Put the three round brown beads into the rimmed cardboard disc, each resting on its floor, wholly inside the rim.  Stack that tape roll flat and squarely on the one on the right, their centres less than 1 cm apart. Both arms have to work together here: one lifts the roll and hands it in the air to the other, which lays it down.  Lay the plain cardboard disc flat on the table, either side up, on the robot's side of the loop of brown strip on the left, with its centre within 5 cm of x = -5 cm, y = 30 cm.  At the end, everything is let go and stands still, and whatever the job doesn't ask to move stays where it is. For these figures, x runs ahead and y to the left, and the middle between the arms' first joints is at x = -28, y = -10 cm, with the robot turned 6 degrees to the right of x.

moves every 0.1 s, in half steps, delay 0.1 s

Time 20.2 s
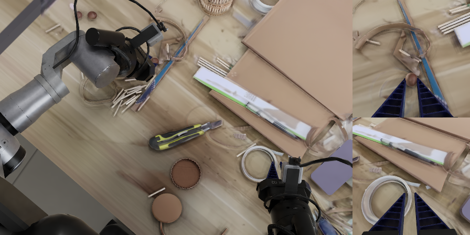C576 R565751278502562579600500497019e557685161 L485754349546582533558500419022e411679279

L500502500500500500492
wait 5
R499480496 L500472497
R498460491 L502444493
R504452482 L507438482
R508456474 L513450465503504500490
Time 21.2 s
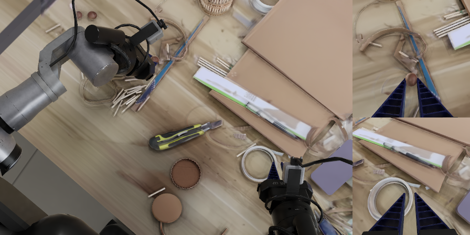C576 R565746277502562579600500497020e557684159 L486747348546582533558499419022e409678280

R512464466500508500540 L516466448500510503490
R515470461501514502540 L518476444498512504490
R516476458501516502540 L519488438499510506490
R519478456499518498540 L520494437499510506490
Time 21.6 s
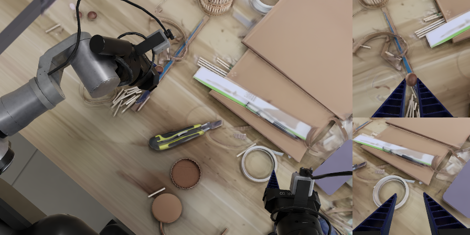C576 R568739270507561579600500491059e556682152 L489741337546584529553500415022e407678278

R517480457500516500538 L522498433498510504490
R517480457501514502521 L522498436498508504490
R521482454499516498507 L522498436498510504490
R521482454500516497500 L522498436500510503490
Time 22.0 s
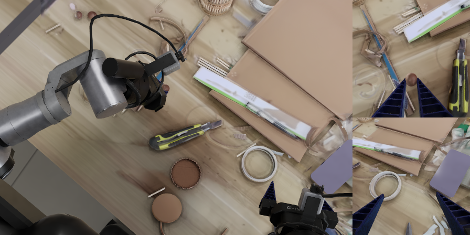C576 R572736261516562577598500479102e550682144 L494741324545586525547501412022e407679275

R517482457502514499500 L521500434498508504490
R519482456500514500500 L522500433497510502490
R519480456500516500500 L523498438498510501490
R521480454500516500500 L519498436498508504490
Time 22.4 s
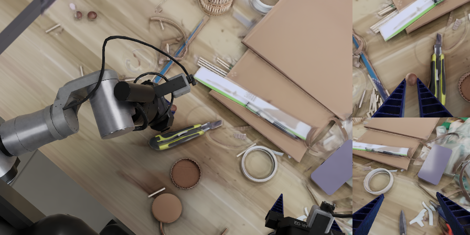C576 R575732252525561575595500469103e544680137 L498741310544587521541501409022e409682273

R518482454500514500500 L521498434498508504490
R521482454500514500500 L525496436498510504490
R512490473500510500500 L523498435498510504490
R506496491 L523500438500510503490
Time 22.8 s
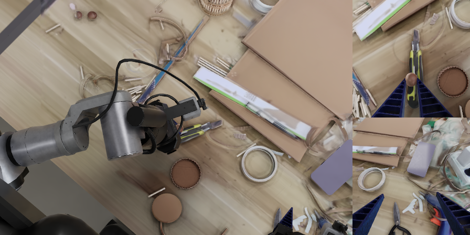C576 R579729243532562572591500460103e539678131 L502741297542589517536501407022e412685270

L522504436498508504490
L522504436497508502490
L521504442498508501490
L517506452500508503490
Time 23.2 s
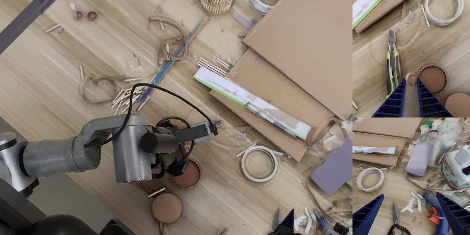C576 R579729243532561572591500459103e539678131 L507742284541590513530500405022e417688267

L513506460500506503490
L507502480
L505504484498502501490
L505504484
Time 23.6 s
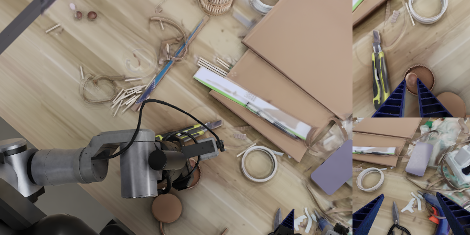C576 R579729243533561572591500459103e538678131 L509743277540591511526500403022e420690265

L505506484498502501490
L504504485
L503504488501502502490
L503502490
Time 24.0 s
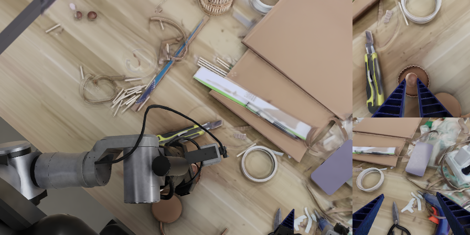C576 R579729243533561572591500459103e538678131 L510744274540591510525500403022e421690264

L501502492
L502502493498502501490
L503502490
L502502496
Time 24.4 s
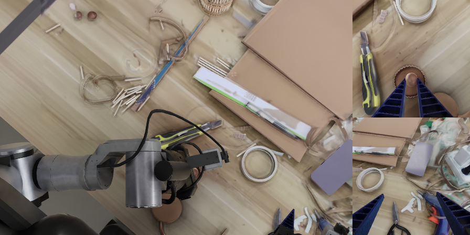C576 R579729243533561572591500459103e538678131 L511745271540591509523500403022e422691263

hold
hold
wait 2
L499510498
L496518495
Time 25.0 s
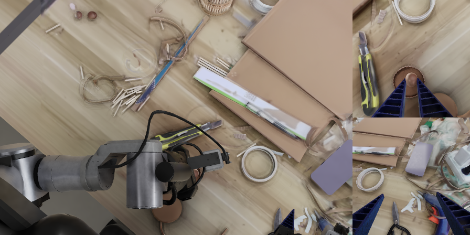C576 R579729243533561572591500459103e538678131 L511745271540591509523500403022e422691263

L494516495
L496514498
L498514501
L496514501
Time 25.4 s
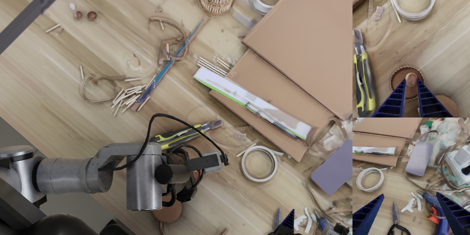C576 R579729243533561572591500459103e538678131 L511748270540591509523500403022e421691262

L498508501
L498508501
L498510501
L498512501
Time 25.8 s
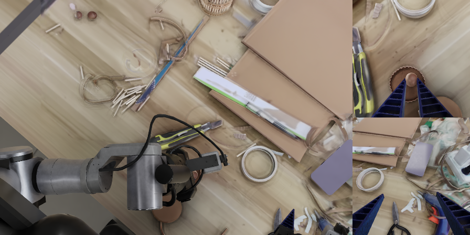C576 R579729243533561572591500459103e538678131 L511750270540591509523500403022e421691262

L497512500
L497506500501500502514
L499502498500500500508
hold
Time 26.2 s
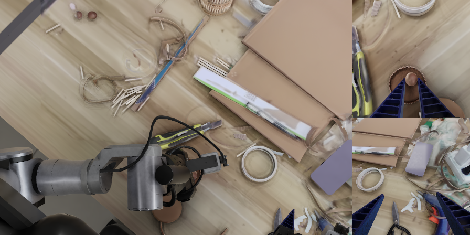C576 R579729243533561572591500459103e538678131 L510752270539591510523500403028e421691261

hold
hold
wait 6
L499474498
L498448497
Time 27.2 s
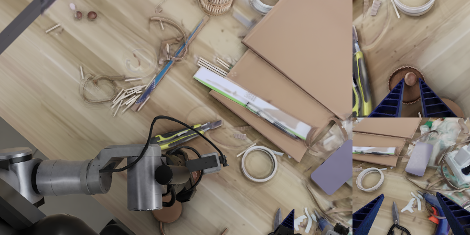C576 R579729243533561572591500459103e538678131 L510751270539592509523500403030e421691261

L490452483501504502500
L477470467501508504500
L467488453498516511540
L463498448498524517540
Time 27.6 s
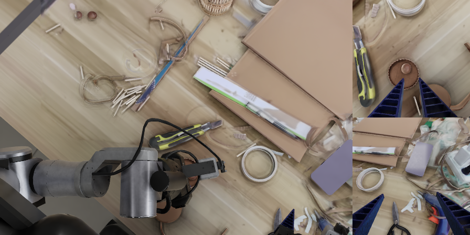C576 R579729243533561572591500459103e538678131 L506743265536593507519500402037e421691262

L467504453498522514540
L474504462500516510526
L476506468499512508513e499494516
L488502481499508506500e501492522
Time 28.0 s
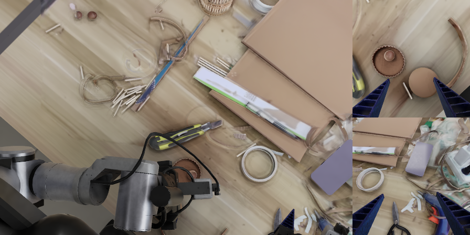C576 R579729243533561572591500459103e538678131 L499744257528596502506500400087e421691262

L492502489501506504500
L489504486500506503500
L488504484500506503500
L490502487500506503500
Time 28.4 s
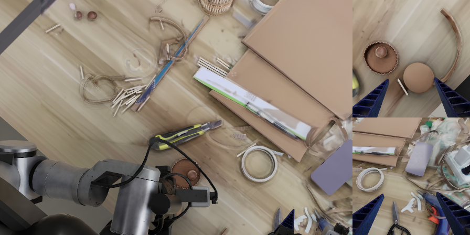C576 R579729243533561572591500459103e538678131 L497745254525597500501500400089e421690265

L492502489e504494519
L493502490500504503500e505492524
L496500491
L496502491501502502500
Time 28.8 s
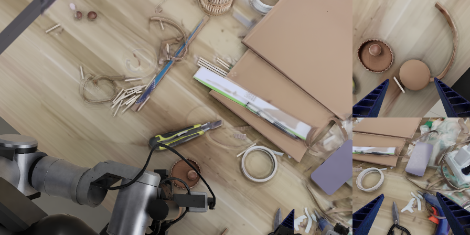C576 R579729243533561572591500459103e538678131 L495745251523597499498500400089e421689267

L493502490500504503500
L497500492e506494515
Le506494515
hold
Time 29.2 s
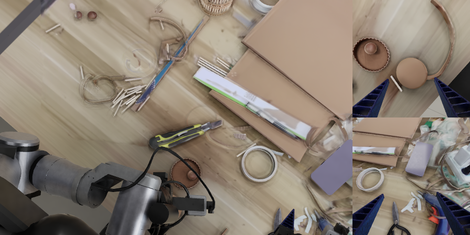C576 R579729243533561572591500459103e538678131 L495746250522598499497499400089e422689268

hold
hold
L500502500500484503500
L500502500498468504500
L499504498496464505500
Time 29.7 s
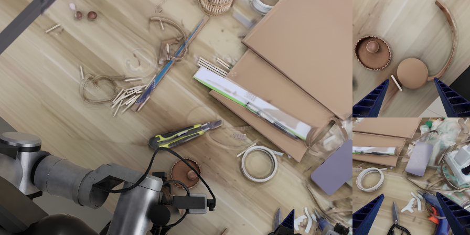C576 R579729243533561572591500459103e538678131 L495746250521598500505499400089e423689267

L497504500498464507500
L498504501496464505500e515506494
L500504500496464505500e514502499
L500504503498466507500
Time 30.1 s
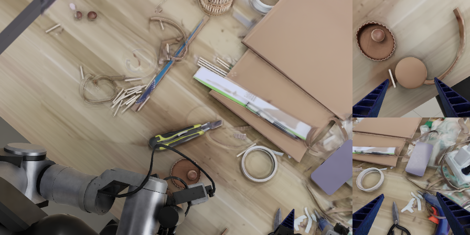C576 R579729243533561572591500459103e538678131 L494746250517599503532497405089e425691263

L502502499496464505500
L498502501496462505500
L497504500495464506500e518494524
L498504501498464507500e525486549
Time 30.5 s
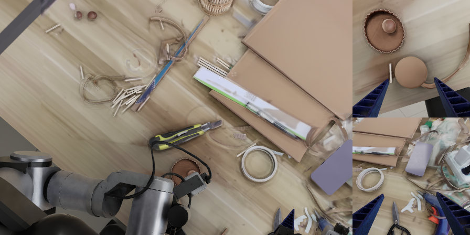C576 R579729243533561572591500459103e538678131 L494747250511599504557496418089e428692261

L500502507499468506500
L500502503498468507500
L498504504498464507500e521486534
L499504506499466506500
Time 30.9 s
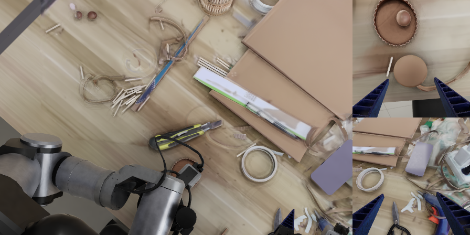C576 R579729243533561572591500459103e538678131 L494747249506600503577498436089e432690268

L500504503499466506500
L500502500496464505500e516490521
L501502502496466505500
L499504506499468506500
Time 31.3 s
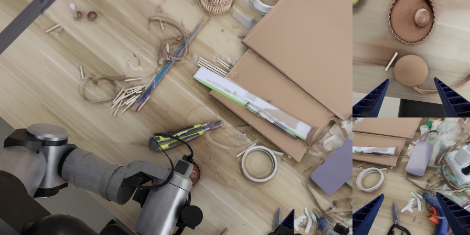C576 R579729243533561572591500459103e538678131 L493748250501600502591500459089e435689272

L500504500496466505500e510494510
L500510500498480504500e507490520
L499516506
L497516502
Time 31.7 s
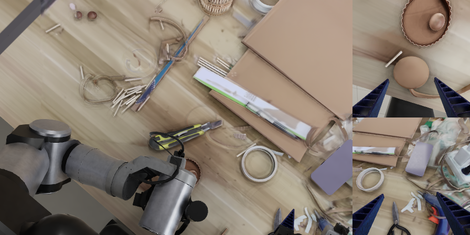C576 R579729243533561572591500459103e538678131 L493750250498600500597502476089e437687274

L498510501e505484526
L497510500e508480534
L502510506
L500510503
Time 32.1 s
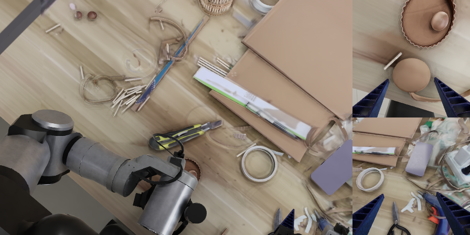C576 R579729243533561572591500459103e538678131 L493752249498600501597502476089e438685278

L498510501
L498512501e509482526
L498508501e513478533
L500502507503502500479
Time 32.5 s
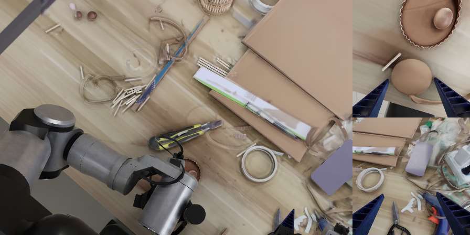C576 R579729243533561572591500459103e538678131 L493754249498600500597502477089e438684280

L498500501500502500480
L498500501500500500489
L501500502500500500495
L501500502500500500495
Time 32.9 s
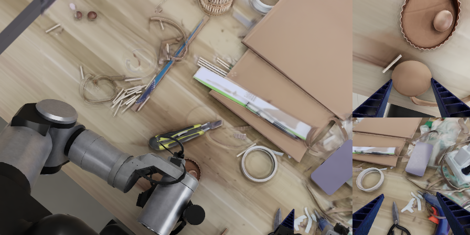C576 R579729243533561572591500459103e538678131 L493754250497600501597503476074e439682282

L500500500500500500495
L500500500500500500505
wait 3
L498472501
L498444501
L489440516
L473448528e486456551
L462464539503496498500e471448557
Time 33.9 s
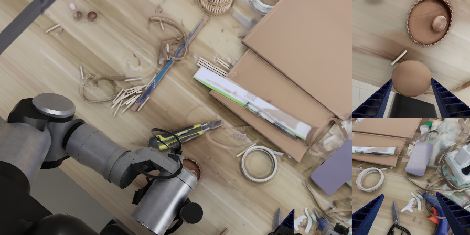C576 R579729243533561572591500459103e538678131 L490745251497600500597503476074e438680286

L458478544508496497500
L449490541506494498500
L449494541504494499500e444454532
L450498543504496499500e446448531
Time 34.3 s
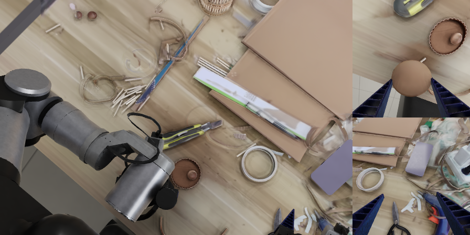C576 R579729243533561572591500459103e538678131 L481741260498600504598502480074e429671294

L451498545504496499500
L447500543503496500500
L448498544504496499500
L448498544504496499500
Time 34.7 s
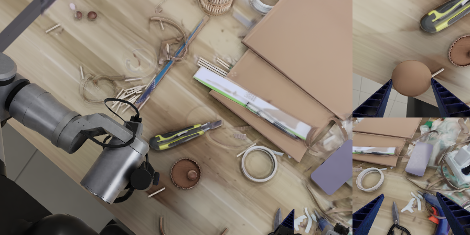C576 R579729243533561572591500459103e538678131 L470740270499600507599502483074e416660298

L449500541503496498500
L450500543503494498500
L447500543504494499500
L448498544504494499500
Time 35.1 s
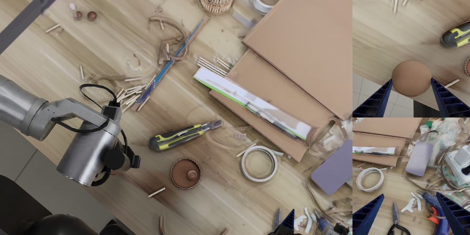C576 R579729243533561572591500459103e538678131 L460740279500600510599501487074e404649298

L447498543503496500500
L448500544504496499500
L447502545506494501500
L447500545504494502500
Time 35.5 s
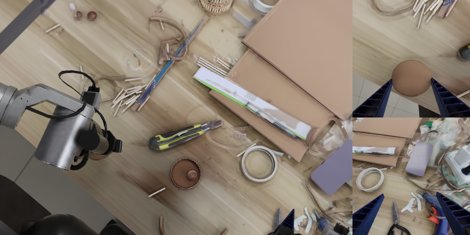C576 R579729243533561572591500459103e538678131 L449740288501599513599501490074e395637296

L448500547504494499500
L445500547504494499500
L444502545506496501500
L444504545506494501500
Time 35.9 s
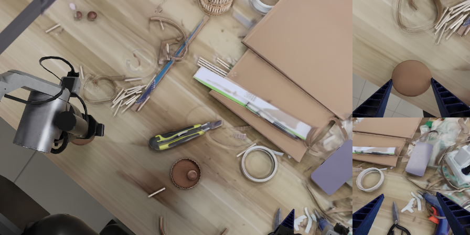C576 R579729243533561572591500459103e538678131 L439740298501599516600500494074e391626294

L443508543506492501500
L445516544503494500500
L452522536
L466516525
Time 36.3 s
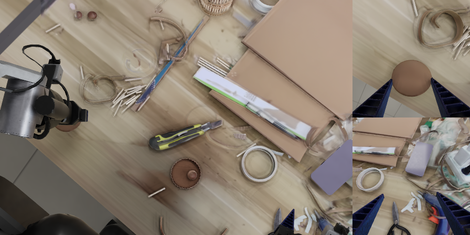C576 R579729243533561572591500459103e538678131 L429742307501598518600499497074e389620292

L483524510
L494532502
L495532496e491536494
L494524499e492530493
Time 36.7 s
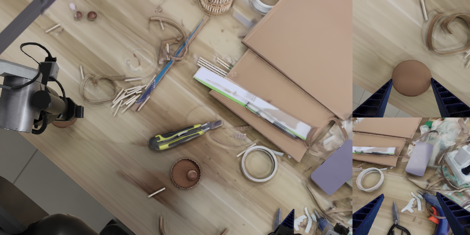C576 R579729243533561572591500459103e538678131 L426748309501598518600500498074e389623292

L496520501
L498516501
L498512501
L497512500
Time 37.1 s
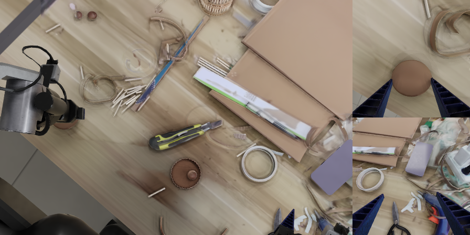C576 R579729243533561572591500459103e538678131 L426751309501598518600500498074e388628291

L496512498
L496512498
L498512497
L499508498501500502514
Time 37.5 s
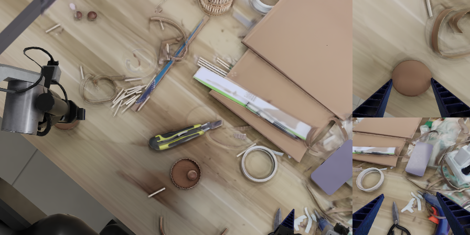C576 R579729243533561572591500459103e538678131 L426753309501598519600500498074e388630291

L497504500501500502513
L498502497500500500507
hold
hold
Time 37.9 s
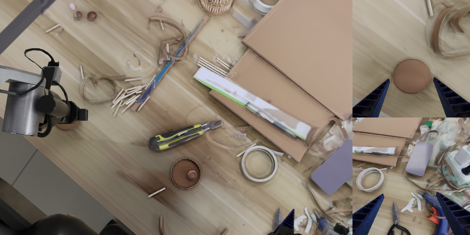C576 R579729243533561572591500459103e538678131 L426754309500598519600500498086e388630291

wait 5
L501470502
L501442504
L509440528503504498500
L514450545506506498500
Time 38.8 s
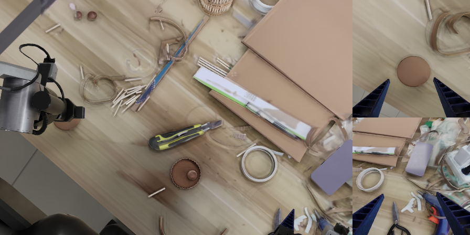C576 R579729243533561572591500459103e538678131 L425747310500598519600500498086e388624291

L514466565514512495460
L516480571520520493460
L510490573519520496467
L509494571516518495486
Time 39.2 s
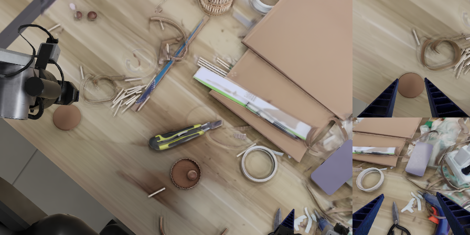C576 R579729243533561572591500459103e538678131 L428741322506596528599497486048e388619291

L511496574515516494495
L511498574514516495500
L512498576516514495500
L511498574516514495500
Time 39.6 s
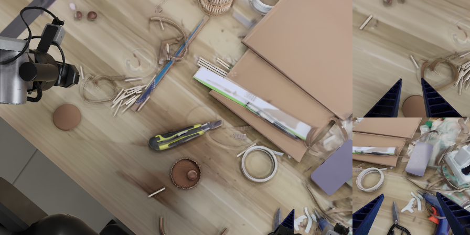C576 R579729243533561572591500459103e538678131 L430741337514592537596496473039e389621292

L513498573514516495500
L511498574515514494500
L508500574516514495500
L509502571515516496500
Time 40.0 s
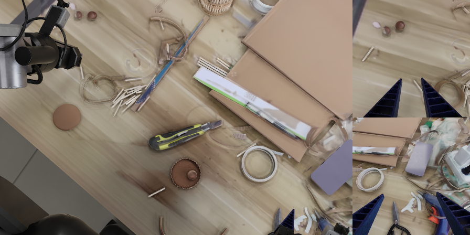C576 R579729243533561572591500459103e538678131 L433740352523587545592495461039e390626293

L510504573516516495500
L509506576516514495500e517538512
L503504543509506498500
L503504540508506497500
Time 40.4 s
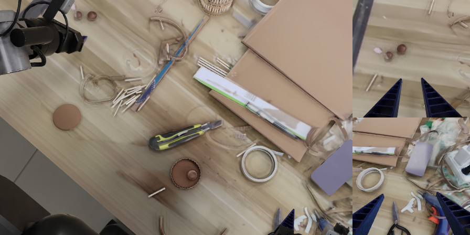C576 R579729243533561572591500459103e538678131 L436742364531581549587497451039e392632295

L508510544509510496500
L503506548512510499500
L500504527506506501500
L501504522504504499500
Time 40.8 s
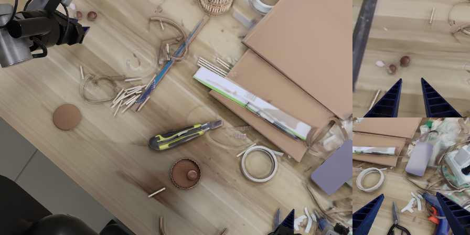C576 R579729243533561572591500459103e538678131 L437743373536577552584498445039e398635299

L505506524506504498500
L502506523504504499500
L500504520504504499500
L500502517506504501500
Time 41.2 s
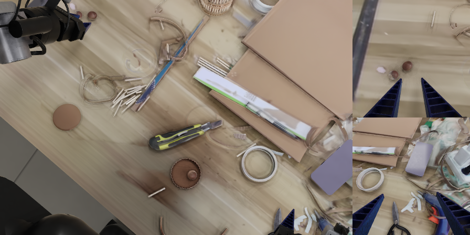C576 R579729243533561572591500459103e538678131 L437744377539575554582498443039e402637301

L501502512
L501502512502504499500
L502502513
L500502513503502500500
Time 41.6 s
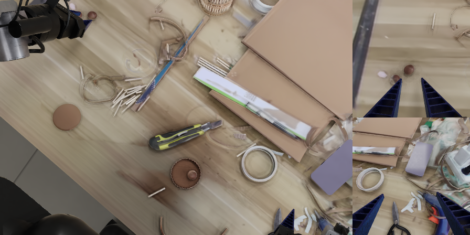C576 R579729243533561572591500459103e538678131 L438745379540574554581499441039e404638302

L503500510
L502500506
hold
hold
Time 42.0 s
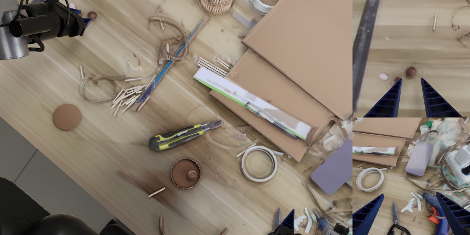C576 R579729243533561572591500459103e538678131 L438745380540574554581500441039e406639303

hold
L507504512490502507500
L514510522479502516500
L512498526491504514500
L504502522496502511500e532510509
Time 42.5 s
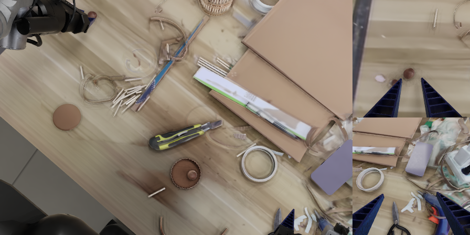C576 R579729243533561572591500459103e538678131 L440747382537580548580498440039e413640306

L504512515496500505500
L503516510
L498516504
L496514501
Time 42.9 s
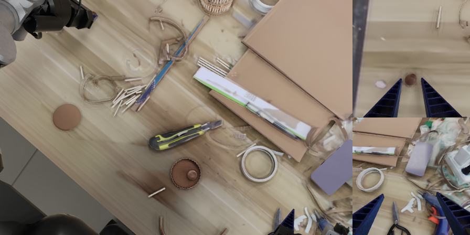C576 R579729243533561572591500459103e538678131 L440750384534582546580500440039e419643306

L501506502
L500506500
L501508502
L500510500e493522490
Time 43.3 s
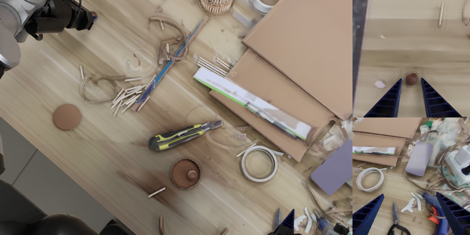C576 R579729243533561572591500459103e538678131 L440751384534582546580500440039e419645306

L498510501e490522490
L498504504
L501502502500500500475
L501500502500500500475
